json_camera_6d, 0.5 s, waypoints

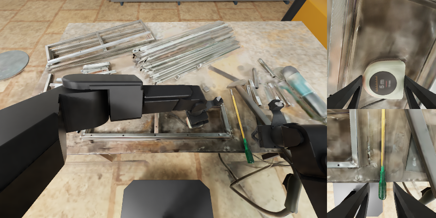R 333 93 502, -1 17 99, 100 -1 1, 37. L 134 41 623, 18 46 87, 27 83 -49, 65. Base. Camera 592, 0 -50 -87
{"right": {"position": [0.333, 0.093, 0.502], "rotation": [-0.012, -0.986, 0.167, 1.000, -0.010, 0.011], "gripper": 0.037}, "left": {"position": [0.134, 0.041, 0.623], "rotation": [0.948, -0.318, -0.025, 0.266, 0.830, -0.489], "gripper": 0.065}, "base": [0.000, 0.000, 0.000]}

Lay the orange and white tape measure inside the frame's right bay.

{"right": {"position": [0.333, 0.093, 0.502], "rotation": [-0.010, -0.986, 0.166, 1.000, -0.009, 0.010], "gripper": 0.038}, "left": {"position": [0.136, 0.042, 0.622], "rotation": [0.950, -0.311, -0.030, 0.258, 0.834, -0.488], "gripper": 0.080}, "base": [0.000, 0.000, 0.000]}
